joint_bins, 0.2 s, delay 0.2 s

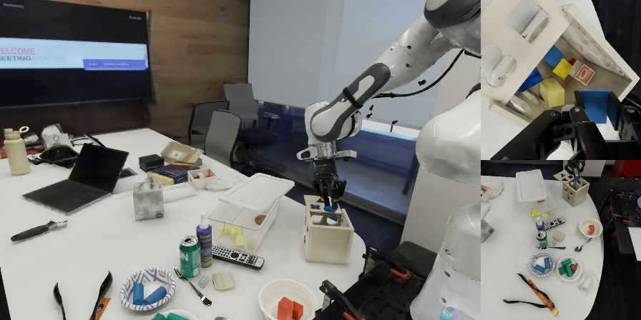R joints -69 38 42 -121 -39 123 -85, 417 -238 185, -33 3 -95, -94 10 33, 28. Camera -38 571 649, 71 -62 -33, -65 -76 2

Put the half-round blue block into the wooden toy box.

127 129 129 128 127 128 128 0
